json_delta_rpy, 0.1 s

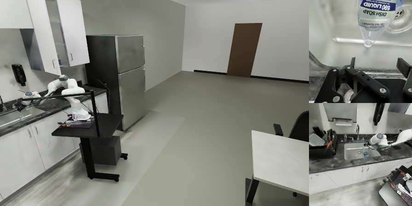R 731 19 18, 62 -18 -76, 28 96 0, 88. Camera -1179 1818 972, 10 -91 -39, -99 -11 0

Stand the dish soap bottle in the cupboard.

{"arm": {"position": {"x": 1.1, "y": 0.0, "z": -1.8}, "rotation": {"roll": 0.1, "pitch": 0.3, "yaw": -0.4}}}
